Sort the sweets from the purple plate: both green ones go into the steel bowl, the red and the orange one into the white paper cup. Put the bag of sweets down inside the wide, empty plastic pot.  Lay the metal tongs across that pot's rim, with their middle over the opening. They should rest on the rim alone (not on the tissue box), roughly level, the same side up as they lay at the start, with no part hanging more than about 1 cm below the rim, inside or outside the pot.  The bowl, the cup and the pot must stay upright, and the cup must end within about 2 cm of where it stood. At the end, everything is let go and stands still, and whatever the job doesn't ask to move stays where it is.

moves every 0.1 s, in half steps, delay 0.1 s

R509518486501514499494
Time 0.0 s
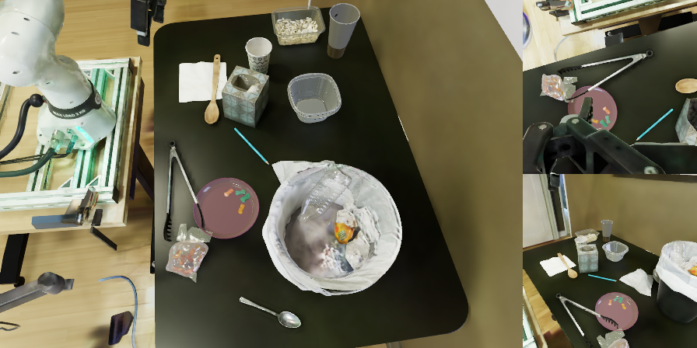C563 R443641398476595480512523596089e340571409

R520536474502526496494
R538568453505550490486
R549592438506568489490
R559618425508580488482
R567632419508584488489
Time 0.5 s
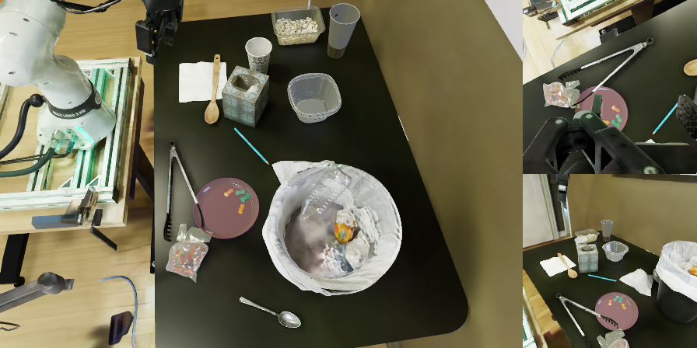C563 R448650391477596486535521591071e345569410

R571646415506588486481
R574654415505592485489
R576658414502594485482
R574658412501594486491
R574658412498594486485
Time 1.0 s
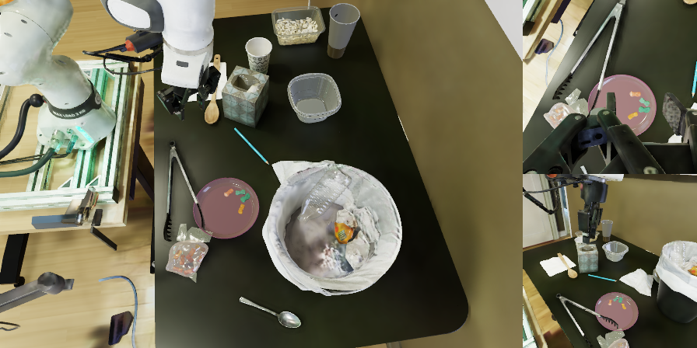C563 R461677374485599500580512559046e366564408

R576658411496594487494
R574660412496588487490
R576660411495582488500
R576654414495572491495
R576648416495562494500
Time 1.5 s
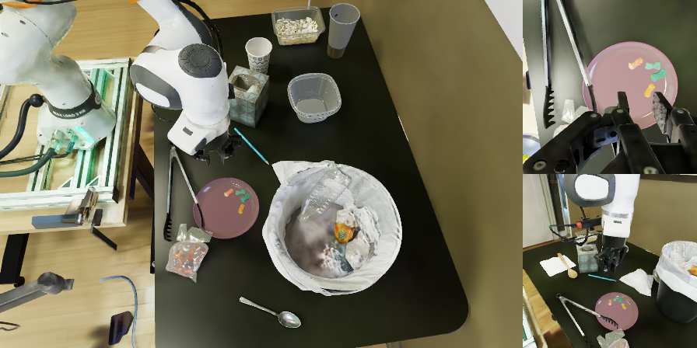C563 R473706359496600503600504508030e393566398

R569630425496550496500
R563616433496542496500
R553590445497532497500
R544568456497526497500
R533538468497518497500
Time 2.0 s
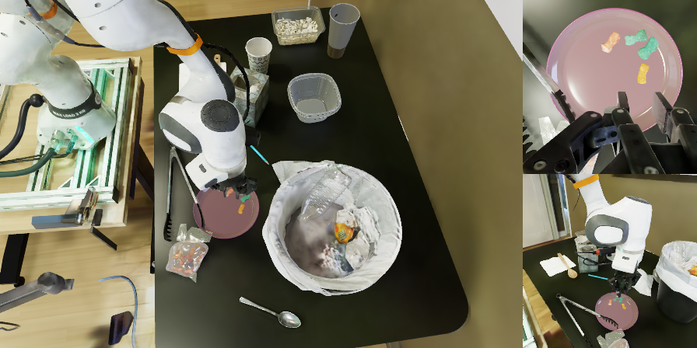C563 R481729348498600501598502481030e415577388

R524518479500512497500
R518502487500508497500
R515496490500506497500
R512496492
R510496494
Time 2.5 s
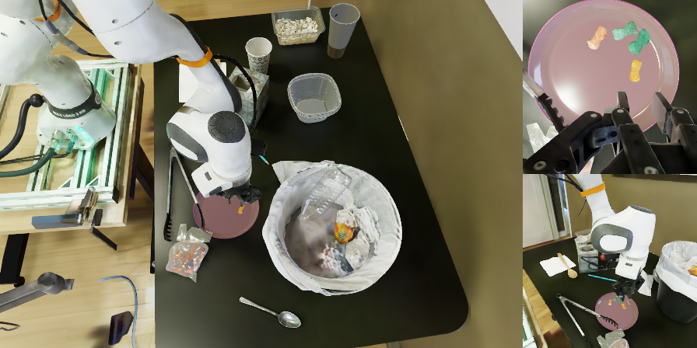C563 R484733345499600500597501476030e420580386

R507498493
R504500496
hold
hold
hold
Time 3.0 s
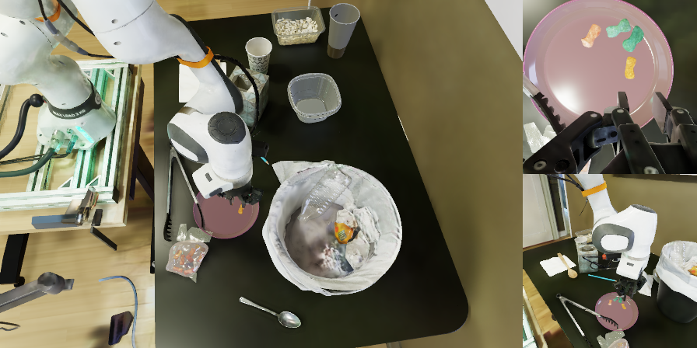C563 R485732344500600500597500474030e420580386

hold
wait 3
R502524509
R503550516500502500500
R505566517
R503576516500504500500
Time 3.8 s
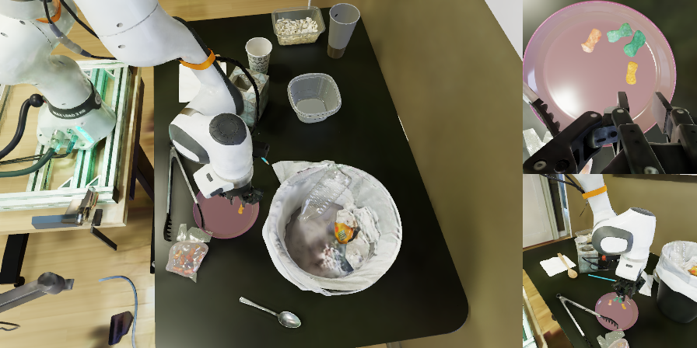C563 R485734346500600501597500474030e421581385

R505566509
R505556503
R507544499
R507540496
R506536495
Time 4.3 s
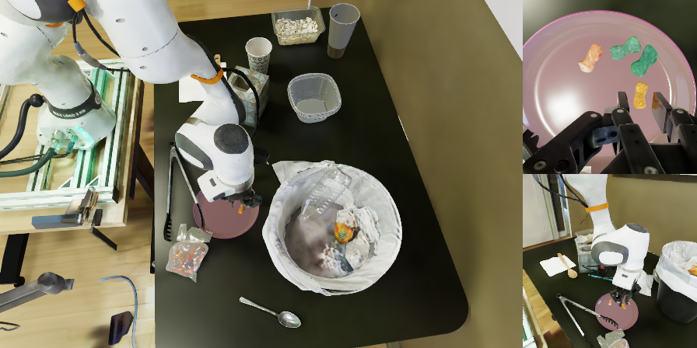C563 R485747348499600501596501472030e429589383

R504536496
R504526496
R504514496
R504506496
R502506496
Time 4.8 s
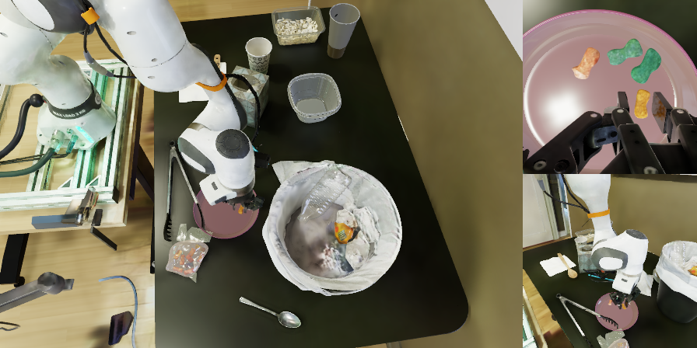C563 R485751348499600501596501472030e431592382

R500506497
R500506497
R500506497
R499506499
R499506499
R497506500
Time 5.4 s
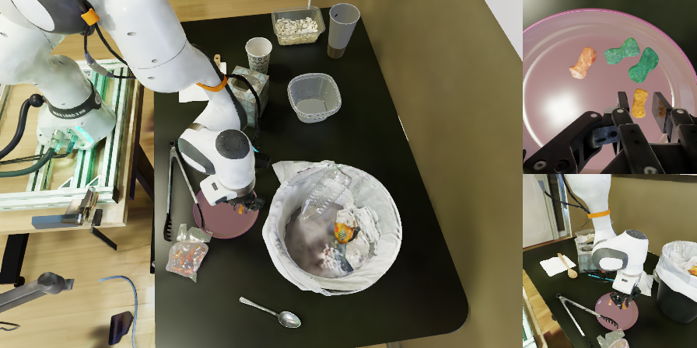C563 R486751348500600501596500472030e431592381

R497502500500498500470
R497500500500498500470
R496500501500498500473
R496502501500498500484
R496502501500498500490
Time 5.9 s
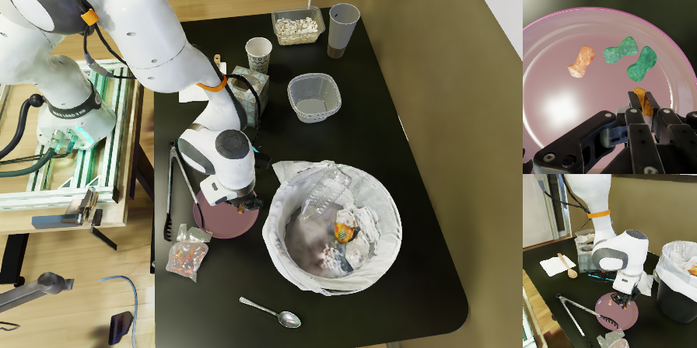C563 R486751348500600500596500472010e431592381

R496502501500498500490
R496490501500498500490
R496480501
R496458501
R496436501
R496420501
R490408504
R481422509
R477440513501498507490
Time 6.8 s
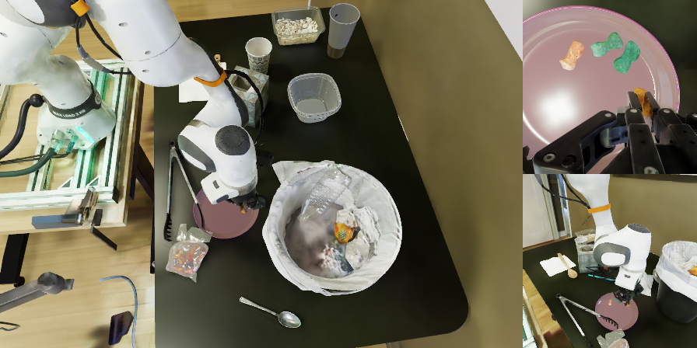C563 R488745346502600500596498471010e429589382

R475458514501496507490
R475468514501496507490
R475472511501496507490
R477472510501498507490
R483472508
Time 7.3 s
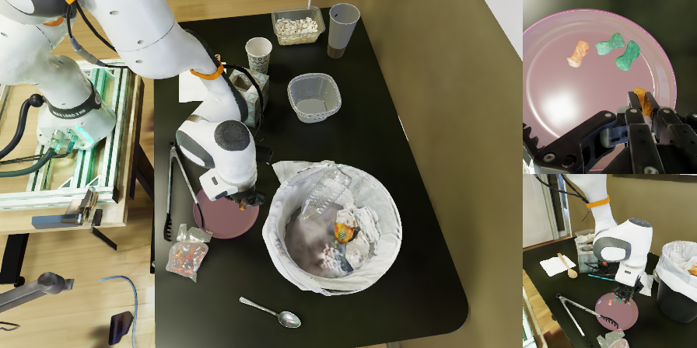C563 R488742347501600500596499472010e427587384

R488478505
R493486504
R496496501
hold
R501506499
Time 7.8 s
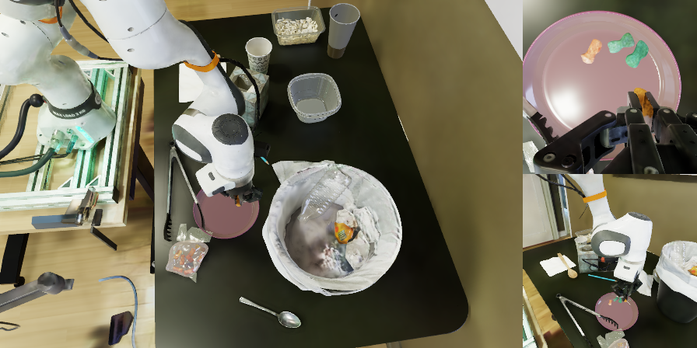C563 R485738348499600501596501473010e424583386

R504506499
R506506497
R506506497
R506506497
R506506497
